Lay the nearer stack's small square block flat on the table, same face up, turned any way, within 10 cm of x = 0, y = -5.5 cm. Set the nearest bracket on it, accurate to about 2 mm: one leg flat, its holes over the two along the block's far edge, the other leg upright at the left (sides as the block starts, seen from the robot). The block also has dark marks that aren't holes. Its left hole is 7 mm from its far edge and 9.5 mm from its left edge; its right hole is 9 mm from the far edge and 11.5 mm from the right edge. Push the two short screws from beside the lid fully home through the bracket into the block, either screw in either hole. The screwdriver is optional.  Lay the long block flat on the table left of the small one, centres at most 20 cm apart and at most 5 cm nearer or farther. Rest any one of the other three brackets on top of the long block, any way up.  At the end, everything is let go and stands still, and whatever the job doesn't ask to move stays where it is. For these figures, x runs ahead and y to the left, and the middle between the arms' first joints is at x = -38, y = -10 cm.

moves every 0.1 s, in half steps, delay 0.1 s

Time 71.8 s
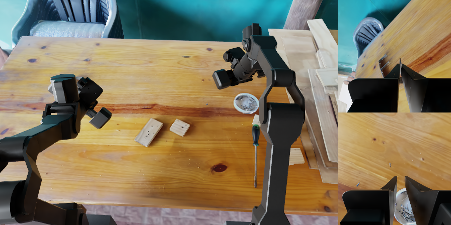C554 R556675409488594531594501535014 L435659384497551586572561467001

L624522525507510463499
L640524516507512457499
L649524505505514454499
L654526491501516454499
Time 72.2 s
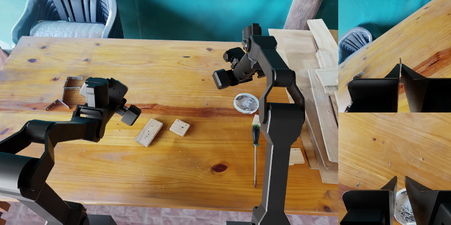C554 R556675409488594531594501535014 L460663388516545588583542464001

L649528477497516454499
L636526468495514456500
L620522463495514462499
L599520461494512468499
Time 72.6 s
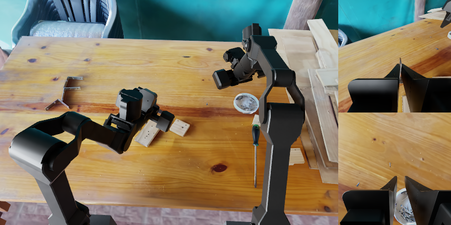C554 R556675409488594531594501535014 L490668383538538584588515454001

L574516467494510476499
L543510479495506486499
L516504493498502494499
L502502498
